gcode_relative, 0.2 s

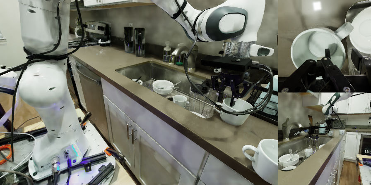R 511 -370 62, -3 -13 -99, 14 98 -14, 42. Camera -21 -494 349, 55 67 -50, 77 -63 0

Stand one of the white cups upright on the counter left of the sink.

G91 G1 X0.1 Y0.7 Z0.5 A0.0 B0.0 C0.0 S38.2
